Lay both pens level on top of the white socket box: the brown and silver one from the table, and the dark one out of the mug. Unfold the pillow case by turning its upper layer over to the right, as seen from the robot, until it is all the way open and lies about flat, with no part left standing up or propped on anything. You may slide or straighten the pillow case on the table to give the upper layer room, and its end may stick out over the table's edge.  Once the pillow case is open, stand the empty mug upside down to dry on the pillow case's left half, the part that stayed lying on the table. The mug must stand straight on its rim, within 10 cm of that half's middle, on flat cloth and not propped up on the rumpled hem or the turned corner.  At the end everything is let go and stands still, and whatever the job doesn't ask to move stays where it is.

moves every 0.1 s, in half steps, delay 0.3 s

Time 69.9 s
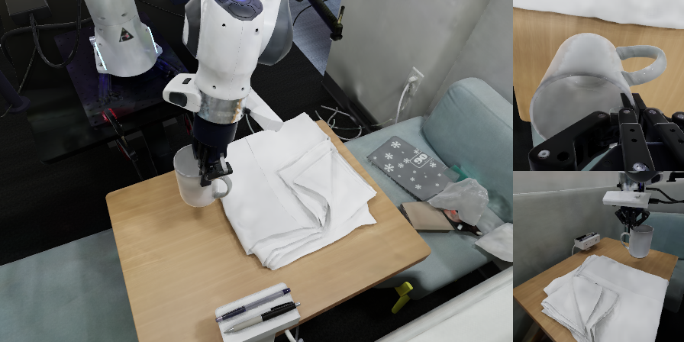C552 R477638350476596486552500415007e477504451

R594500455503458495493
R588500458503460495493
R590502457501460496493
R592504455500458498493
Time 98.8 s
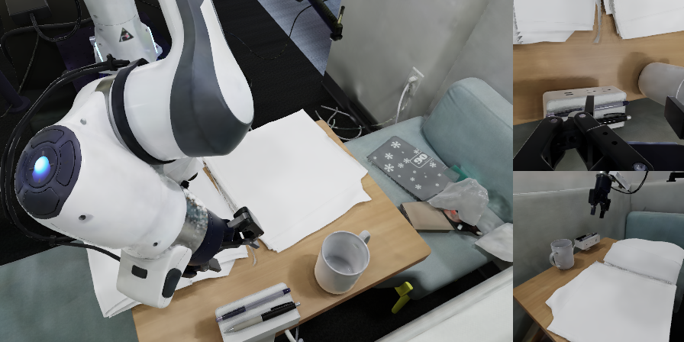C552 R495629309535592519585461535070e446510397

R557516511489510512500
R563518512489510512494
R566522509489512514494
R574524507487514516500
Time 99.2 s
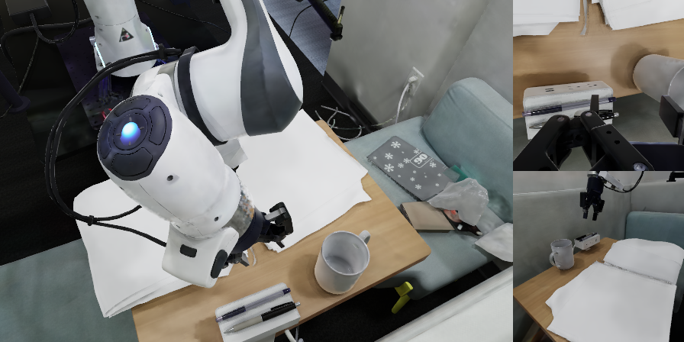C552 R506630311529595513589468533061e452510400

R558524503489510514500e535522509
R567526501489510514500e539528508
R572526496487510514500
R587526495487512514500
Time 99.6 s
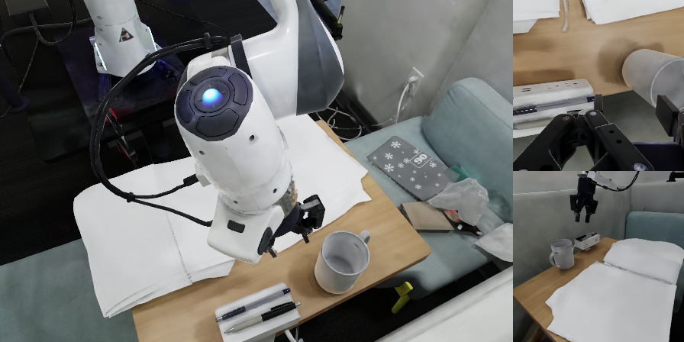C552 R516631314524597507592475530055e458511404

R571524494488510510500
R576526495487510512500
R577528493487510514500
R583528492487512516500
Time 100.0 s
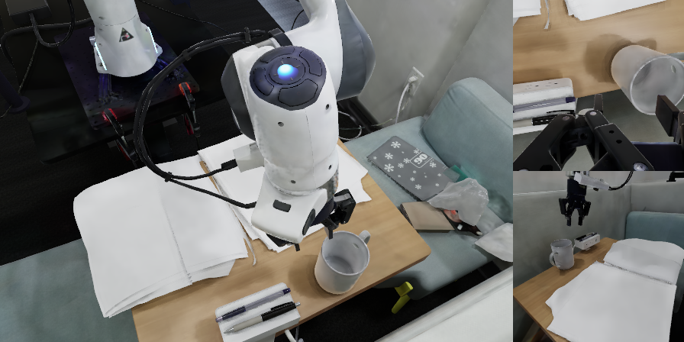C552 R527632316517598501595483527055e463513407

R573528492487510512500
R567528493489508512500
R555526490492506511500
R547524489494506511500
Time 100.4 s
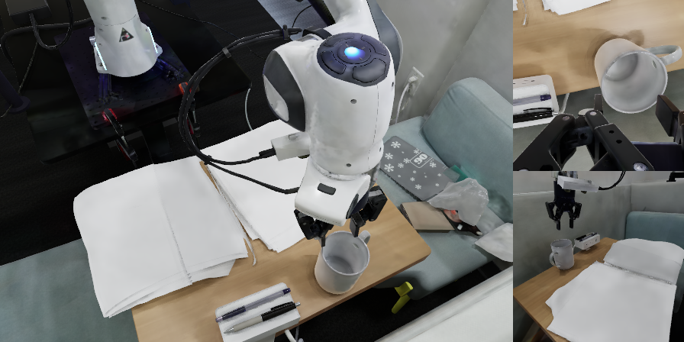C552 R538633318512599495597490523055e470518410

R540522492494506509500
R534522492496506507500
R527520495496504507500
R524520494498504508500
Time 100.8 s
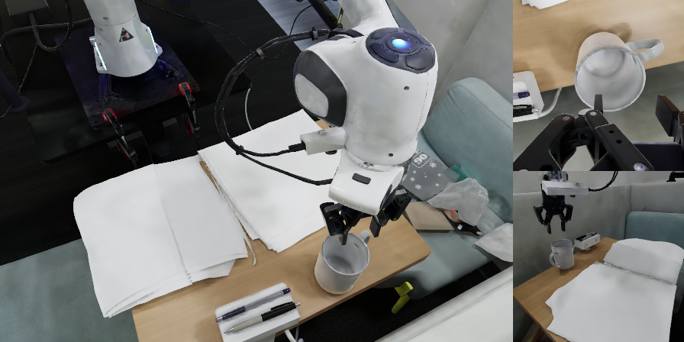C552 R546635319507599490598495521055e475523412

R521518496498504508500
R521518496499504506500
R521520496499504506500
R517520497499502506500
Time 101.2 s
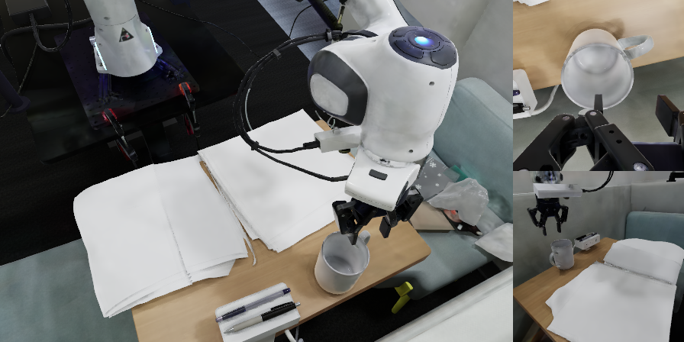C552 R550636319505599487598497519055e477526413

R511518496
R505518497
R503516496
R501516496
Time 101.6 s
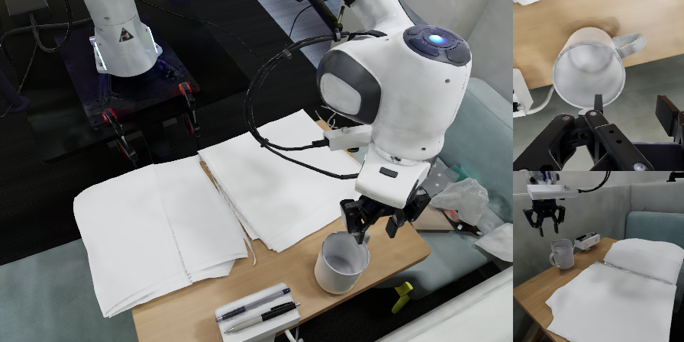C552 R553636319504599486598499518055e479529413

R500516498
R501514496
R501512496
R501506496
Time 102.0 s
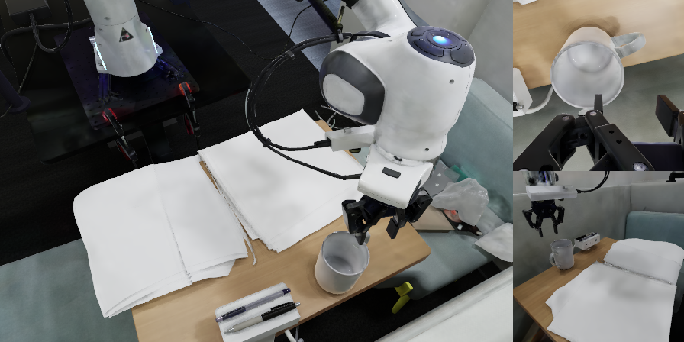C552 R553636319503599486598500518055e479530413

hold
hold
R498496500
hold
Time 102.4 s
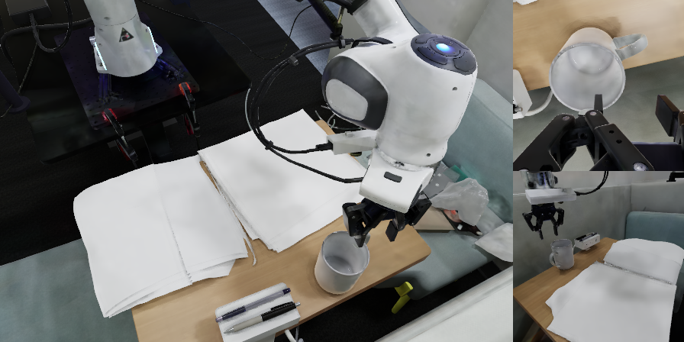C552 R554638319501599486598501518055e480532413

hold
R499498504
R501498504
R501498504
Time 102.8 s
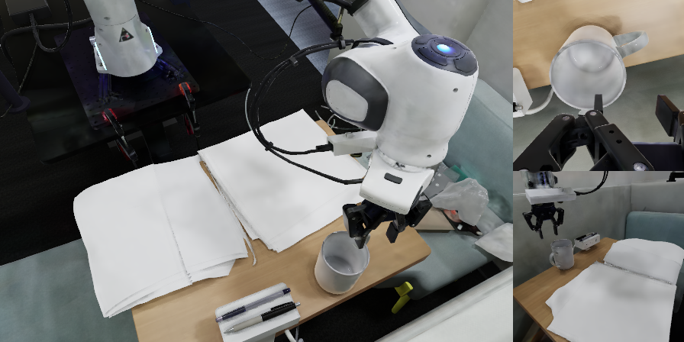C552 R554638318502599486598501517055e480532413

R501498504
R501498504
R501498504
R499498504
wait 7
R498502502
R497502504
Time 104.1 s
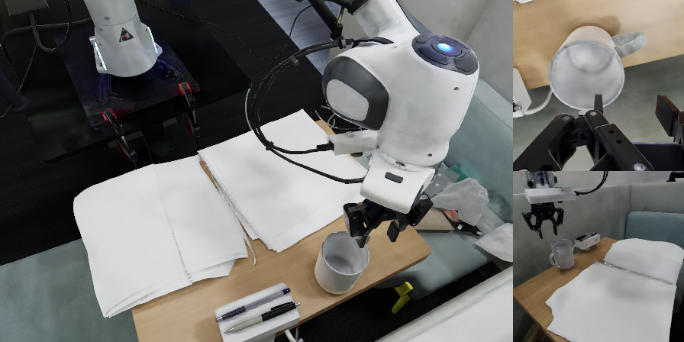C552 R554638318502599486598501517055e479532413

R497528504500500500481
R499548506500502500481
R502556502500502500485
R505560495498502500491
R509558487
R513554484495502497500
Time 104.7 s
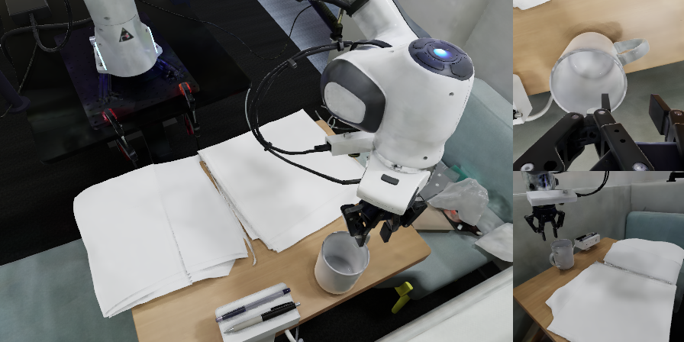C552 R553641320501599488599501517039e479532412

R516544481493502496500
R518538481493502495500
R520534480493502495500
R520534480493502495500
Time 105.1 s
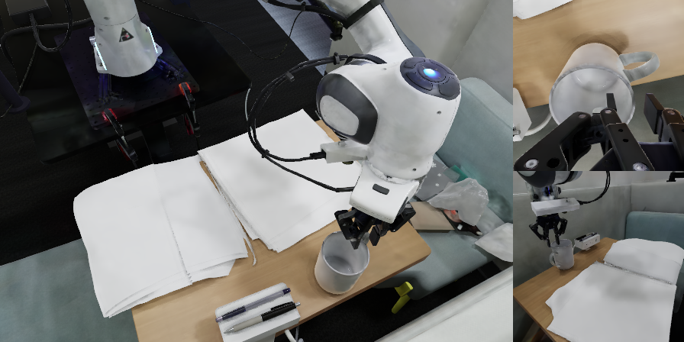C552 R551647322500599489598502517033e480535412

R520534480495502495500
R520534480495502495500
R520532480495502495500
R521526478493502495500
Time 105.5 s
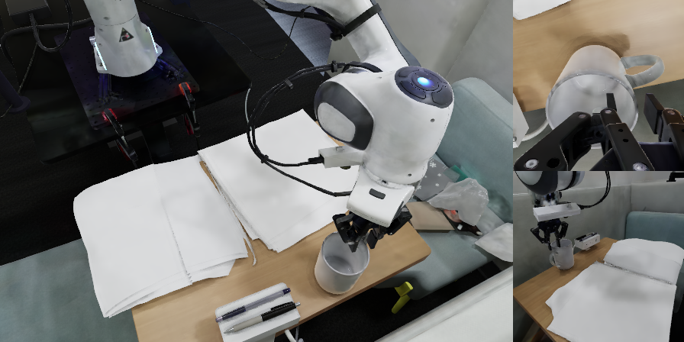C552 R551650322500599489598502517033e480537412

R522522480493502495500
R522518480495502495500
R522516480495502495500
R520514480495502495500
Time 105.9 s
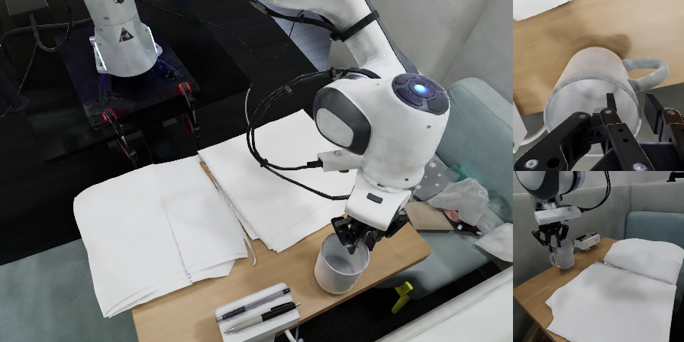C552 R551653322500599489598502517033e481538411

R520516482495502495500
R518514483495502495500
R515510487
R510504492
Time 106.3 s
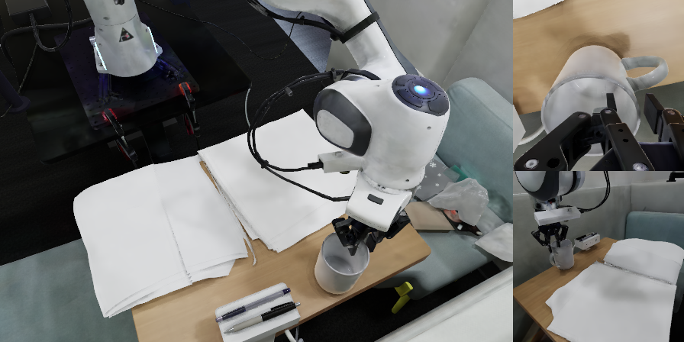C552 R552653321500599488598502517033e481539411

R505498495
R501494496
R498494498
R496496501
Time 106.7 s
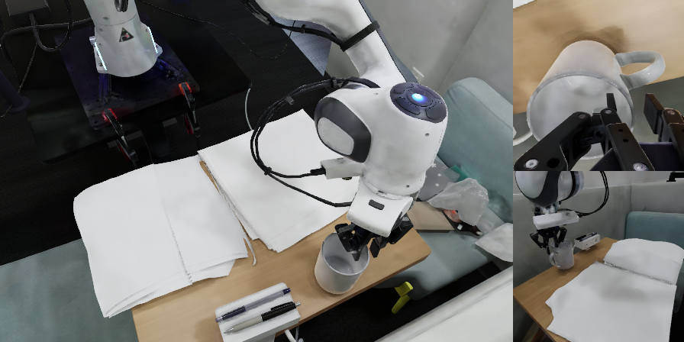C552 R554655319502599487599500517033e481542410

R495498503
R497500505
R497500505
R497500505
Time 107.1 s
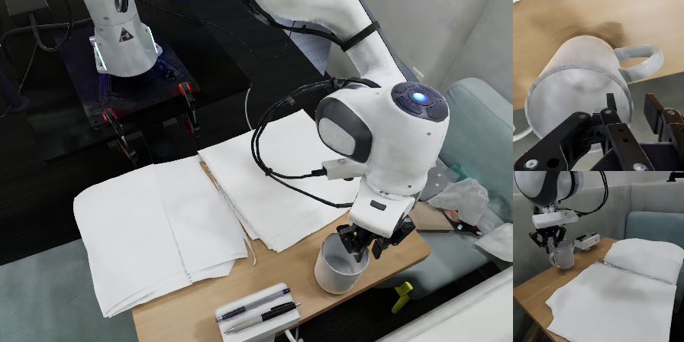C552 R554655319502599486599500517034e481543410

R497500505
R497500505
R495500505
R495500505
R495500503
R495498503
R498498502
R498496502
R500496502
R500496502
R500496502502500500467
R500496502502500500467
R500496502502500500469
R500496502500500500479
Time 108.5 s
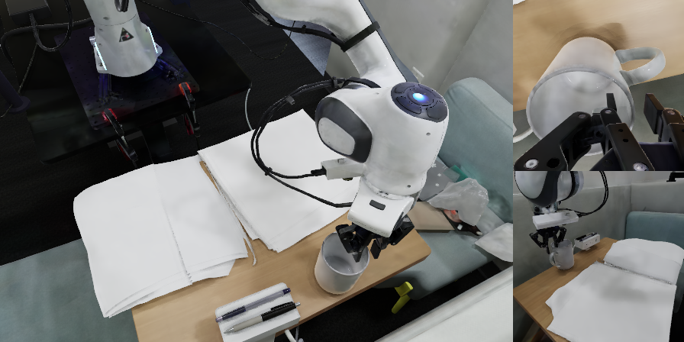C552 R554655319502599486599501517032e481543410

R500498500500500500488
R500498500500500500494
R502498500500500500494
R500498500500500500494
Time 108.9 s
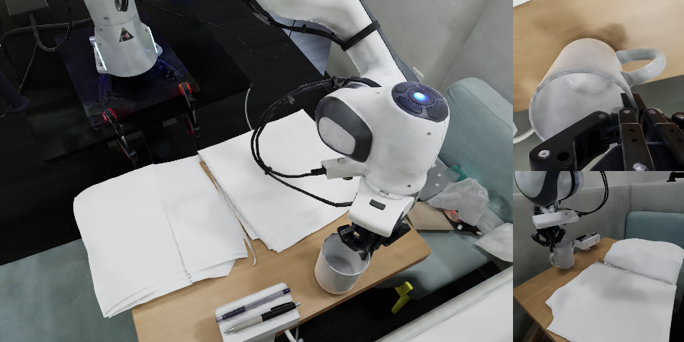C552 R554655319502599486599501516006e481542411

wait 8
R498456508505500497494
R497414516509500494494
R493408537522500482494
R488418559532500474494
R481444576539500467494
R474466580542498463494
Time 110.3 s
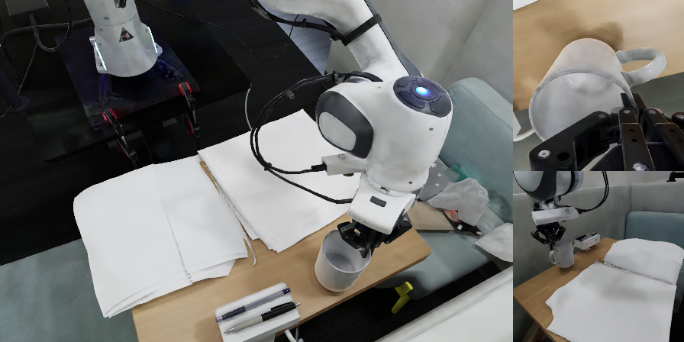C552 R553650320503599488599499515006e480539410

R472476580542498463494
R472478578542498461494
R475476577540500461494
R477474577539504459494
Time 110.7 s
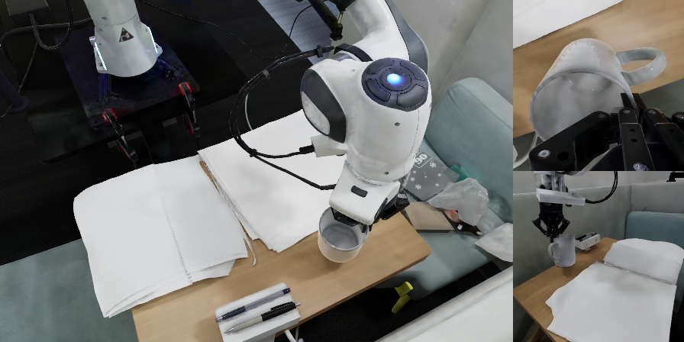C552 R552643329517598507598482512006e474526409

R477476575535506458494
R475478577531508455494
R473482576527512454494
R471486576525516454494
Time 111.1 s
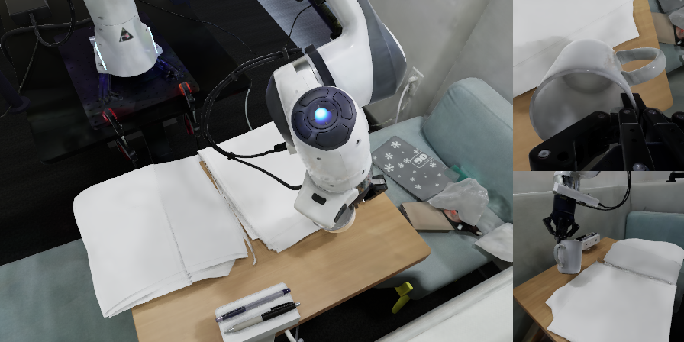C552 R549641342535589527592462504006e466519405

R472490572520520453494
R470494569518524453494
R471498566511526453494e432478472
R469502563509530453494e434486471
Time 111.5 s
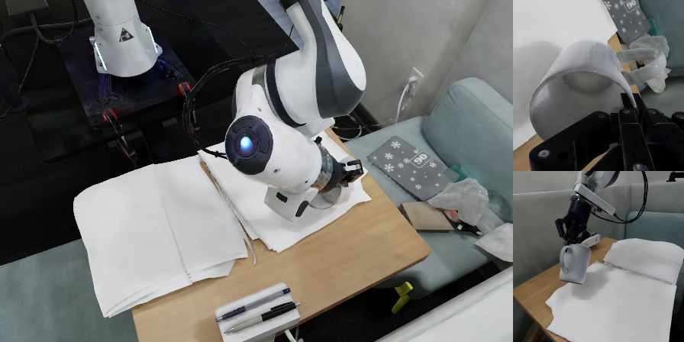C552 R546641354556574538581443492006e458514401

R470504559507532454494
R469508555505534456494
R471508553505534456494
R476512550505534454494
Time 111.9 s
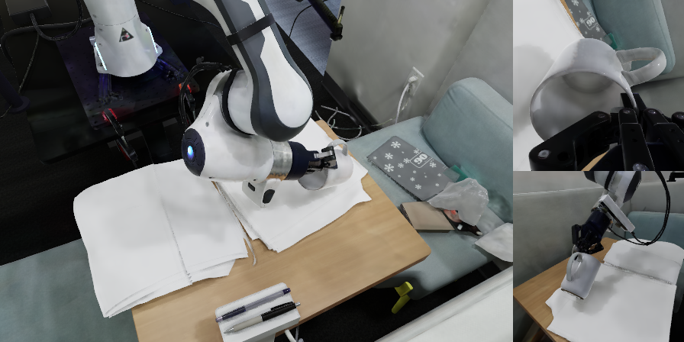C552 R543643367576554536563426477006e450512398

R483530535505528462494
R488544518504524470494
R498542498502518480494
R503540486501512486494
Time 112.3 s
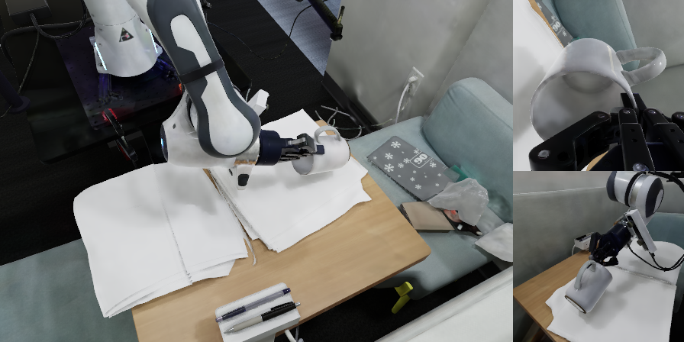C552 R538645379590535525542416467006e445514394

R504536478500508492494
R507528473499508494494
R504524470499506494494
R499522473499506494494
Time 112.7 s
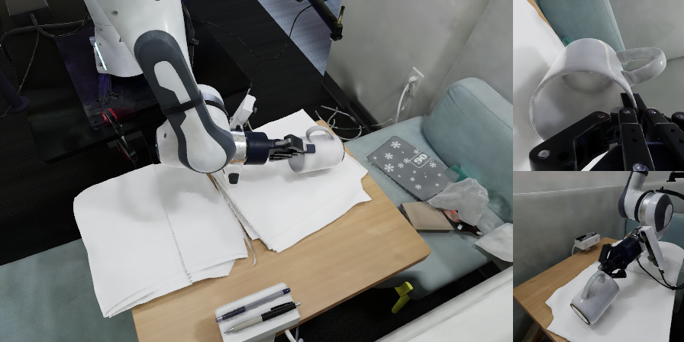C552 R535651384594527520533413463006e443520389

R495522475499506496494
R491524476499506496494
R486526477
R484530478
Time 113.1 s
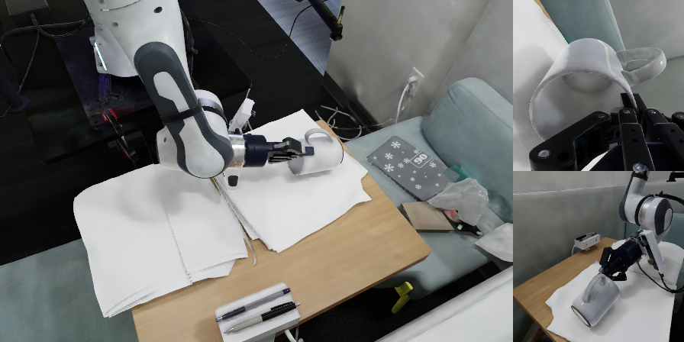C552 R535653384595526520532413463006e442523387

R484530478
R486530479
R488528479
R488528479
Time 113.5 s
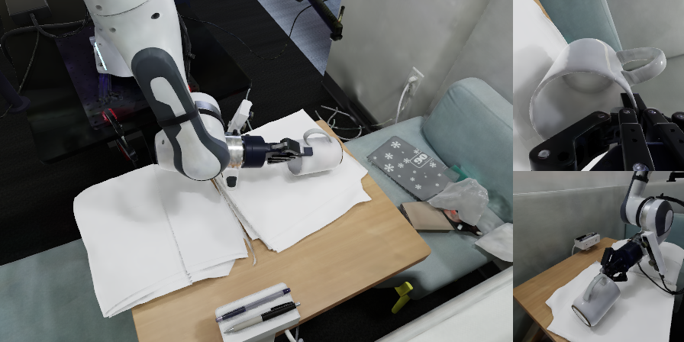C552 R534653384595524519530412463006e442524386

R488528479
R488528479
R490526480
R493524482
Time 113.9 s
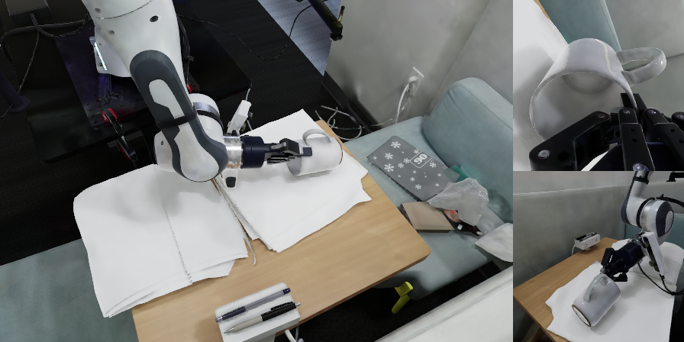C552 R534653384595523519529412462006e442524386

R498518487
R502514490
R502512492
R502512492497500504525
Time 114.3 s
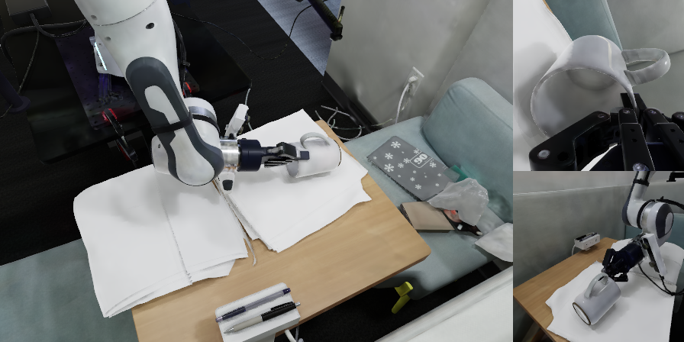C552 R532655383596523518528412462007e441526385

R502512492497500504525
R503510495499500504524
R507502504502500502516
R508496512502498502507
